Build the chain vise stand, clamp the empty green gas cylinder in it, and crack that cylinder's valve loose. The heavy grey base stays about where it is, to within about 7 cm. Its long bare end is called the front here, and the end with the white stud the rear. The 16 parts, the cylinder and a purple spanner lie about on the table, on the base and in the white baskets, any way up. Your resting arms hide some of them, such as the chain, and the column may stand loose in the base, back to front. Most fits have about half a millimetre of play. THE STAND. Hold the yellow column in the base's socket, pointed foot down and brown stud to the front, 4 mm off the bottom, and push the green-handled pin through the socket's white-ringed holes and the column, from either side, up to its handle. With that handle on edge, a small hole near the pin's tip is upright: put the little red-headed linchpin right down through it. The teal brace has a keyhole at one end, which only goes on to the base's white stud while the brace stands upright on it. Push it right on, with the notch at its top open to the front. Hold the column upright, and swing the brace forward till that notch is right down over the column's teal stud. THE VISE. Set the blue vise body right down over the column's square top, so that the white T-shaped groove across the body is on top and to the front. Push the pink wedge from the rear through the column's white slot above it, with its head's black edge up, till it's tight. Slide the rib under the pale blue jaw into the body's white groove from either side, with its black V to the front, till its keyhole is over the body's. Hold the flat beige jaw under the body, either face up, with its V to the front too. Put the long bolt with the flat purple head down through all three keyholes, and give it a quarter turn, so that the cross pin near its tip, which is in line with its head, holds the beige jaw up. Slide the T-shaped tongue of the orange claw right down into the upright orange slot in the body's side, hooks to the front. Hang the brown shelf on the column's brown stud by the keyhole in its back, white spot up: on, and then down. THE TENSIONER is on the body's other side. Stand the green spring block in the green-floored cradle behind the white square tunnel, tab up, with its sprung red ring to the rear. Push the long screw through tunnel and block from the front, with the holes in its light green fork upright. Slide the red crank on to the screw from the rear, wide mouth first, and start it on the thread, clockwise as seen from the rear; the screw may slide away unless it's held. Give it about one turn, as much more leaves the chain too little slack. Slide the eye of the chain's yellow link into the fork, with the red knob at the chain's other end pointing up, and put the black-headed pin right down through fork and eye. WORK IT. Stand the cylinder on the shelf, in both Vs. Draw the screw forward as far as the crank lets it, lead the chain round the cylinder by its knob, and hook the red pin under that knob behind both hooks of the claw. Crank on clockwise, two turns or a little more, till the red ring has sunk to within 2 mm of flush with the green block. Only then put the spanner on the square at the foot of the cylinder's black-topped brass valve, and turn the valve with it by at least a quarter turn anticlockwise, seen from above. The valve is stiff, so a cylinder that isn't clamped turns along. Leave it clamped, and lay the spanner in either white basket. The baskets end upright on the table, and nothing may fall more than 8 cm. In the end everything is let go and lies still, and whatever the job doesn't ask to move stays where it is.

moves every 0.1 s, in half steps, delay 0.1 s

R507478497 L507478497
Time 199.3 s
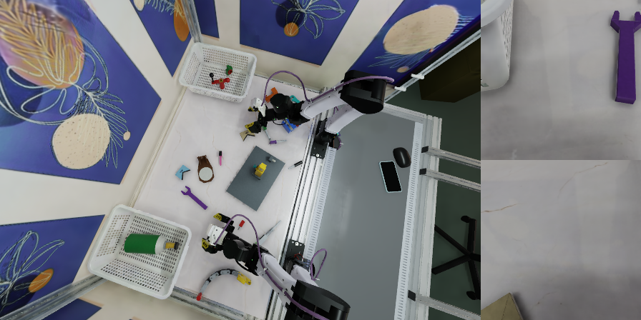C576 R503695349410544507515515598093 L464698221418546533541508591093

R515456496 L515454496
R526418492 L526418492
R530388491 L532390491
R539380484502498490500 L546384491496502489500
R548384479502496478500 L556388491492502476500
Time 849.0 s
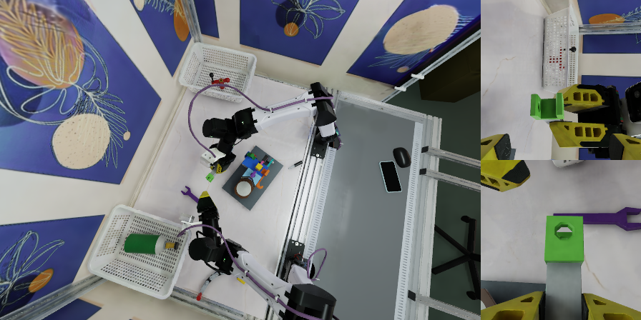C576 R472672277462560429417513555018 L466665256477521595501402522057

R479474480491494517490
R479472480491494515490
R481472481491494515490
R481472481491494515490
R483470483491496515490
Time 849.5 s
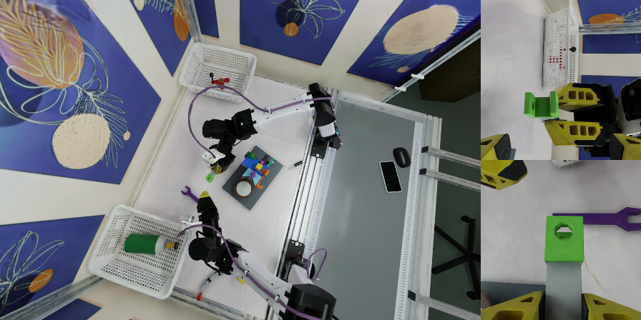C576 R471673277462559429417512554018 L466665256477521595501402522057

R486470486494496513490
R490474488496498510490
R493482493497500506490
R497486495
R498494498
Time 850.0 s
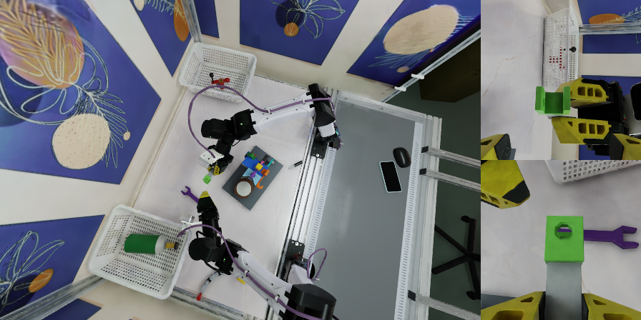C576 R469670275460554426415509552018 L466665256477521595501402522057

hold
hold
hold
L497502508500504500500
L493504515500510498500
L491506521498514498500
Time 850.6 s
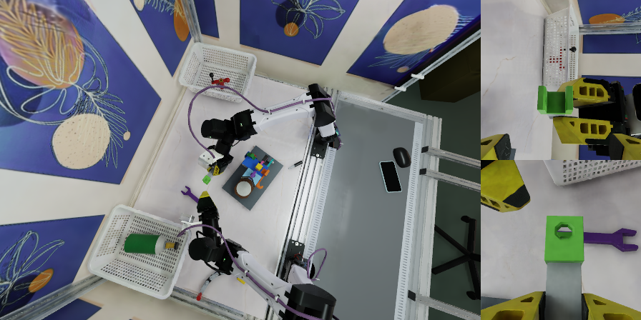C576 R469670275460554426415509552018 L466665256477522595501403522057

L490500527500518500500
L495490530502524502500
L499490530504526503500
L503492531504528503500
L507494532504528501500
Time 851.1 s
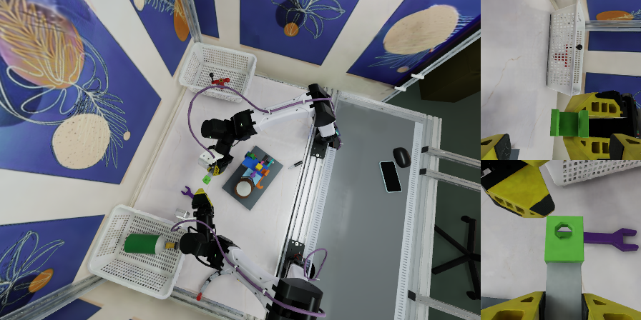C576 R469670275460554426415509553018 L461668259483524596498403524057

L509494534504528501500
L510492536504528501500
L512492528504524503500
L514492527504520503500
L516490527506516503500
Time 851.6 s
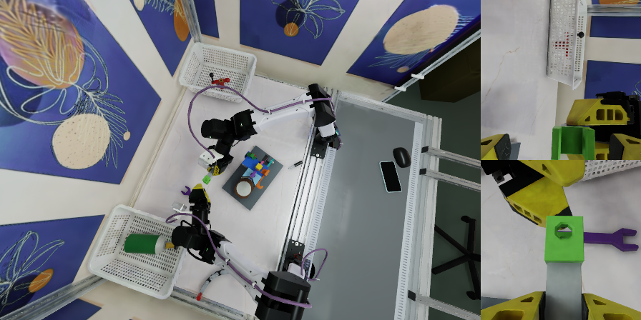C576 R469670275460554426415509553018 L460670263492524597499403524057

L514490529506514503500
L511488530505512505500
L507484530505512505500
L503482529507510507500
L502480525507508507500
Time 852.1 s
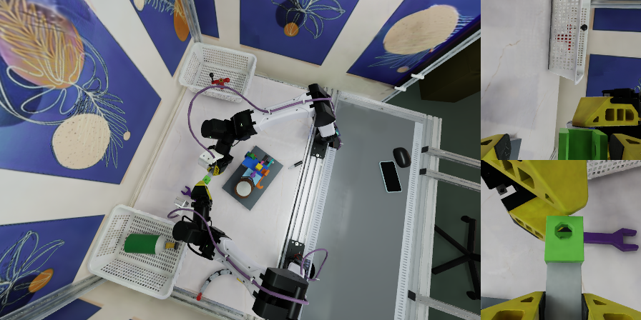C576 R469670275460554426415509553018 L462671266496525597498403525057

L501482518505508505500
L500480514507506505500
L498478512507506505500
L500480512505506505500
L500482512505506507500
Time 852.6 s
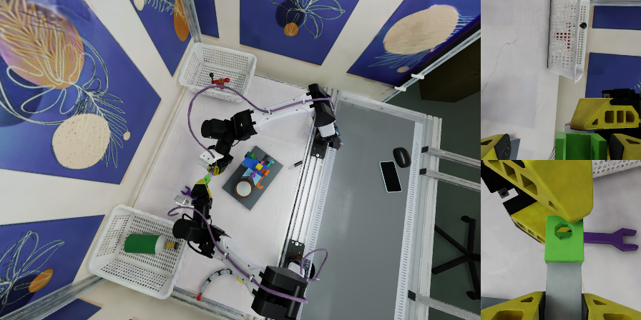C576 R469670275460554426415509553018 L462671268496524597498403524057

L500482510505506507500
L503486509505506505500
L503492505504504503500
L504496503
L504498501
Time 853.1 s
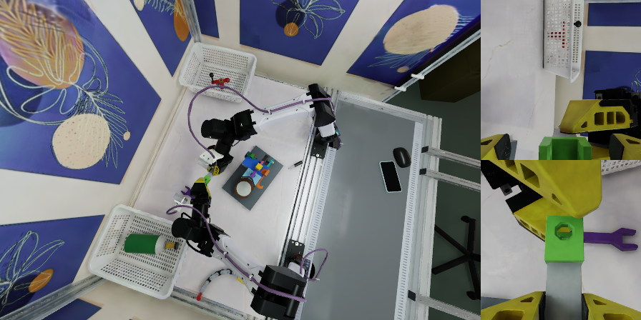C576 R469670275460554426416509553018 L461669269498522597502403522057

hold
hold
L500500500500500500460
L500500500500500500460
L500500500500500500463
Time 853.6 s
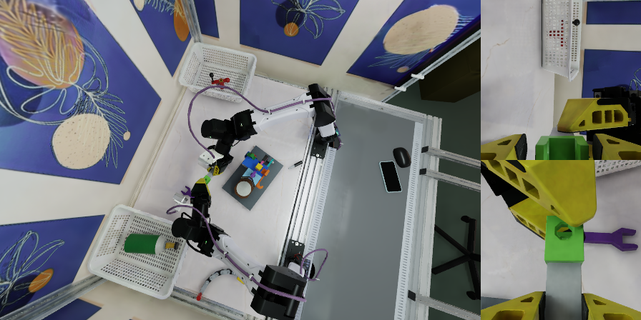C576 R469670275460554426416509553018 L462669269498522598502402522033

L500500500500500500473
L500502500500500500473
L500502500500500500473
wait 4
R500498500500498500522
R500498500500498500522
R500500500500500500518
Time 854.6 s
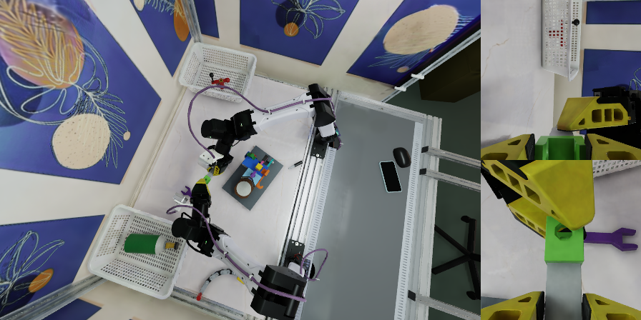C576 R469669275460554426416509553029 L462669269498522598502402522028

R504506501
R504508501
R504508501
R510500512
R518492525
R524482536
R530472541
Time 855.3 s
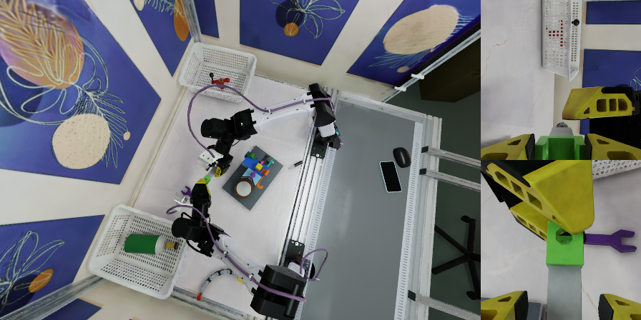C576 R469668275460554426416509553038 L462669269498522598502402522028

R533458544500498498500
R538452541501496494500
R548446538504492490500
R557434536504492488500
R569426538504490487521 L499498484502500498490
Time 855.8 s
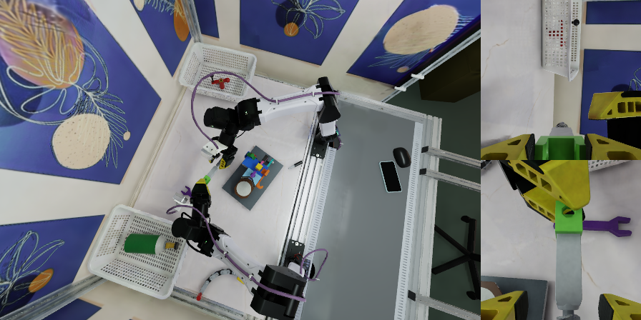C576 R474662282462558428416510553038 L462669269498522598502402522028

R583428540505490483521 L497494469505498497490
R577440535505490483512 L498492463507498497490
R588458535504488478500 L496490449509496497490
R598472534504486474500 L494480436512496500490
R600478535505486472500 L495472434514496502490
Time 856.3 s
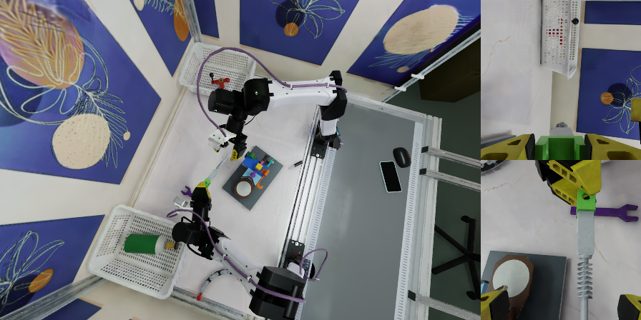C576 R484651289469563429414514550059 L462671265498520598499402520028

R604488533502486474500 L504466440513498504490
R609500530500486476500 L513462447515498507490
R595506524500488478500 L517460458513500506490
R584522518497490479500 L524460463513498508490
R573536514495492479500 L528458466515496510490
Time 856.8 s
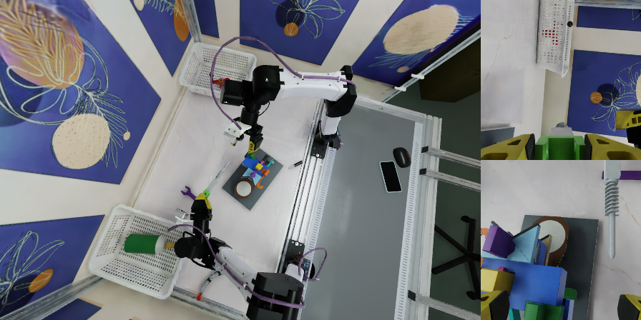C576 R499650295481569431414522545059 L462672256497514599494401514028

R553532509495494483500 L534464467515494510490
R536514506496496489500 L533466469512494512490
R520498501495498495500 L531466471512492512490
R518496501495498495500 L531464471512492514490
R518498501495498495500 L531468471514490512490
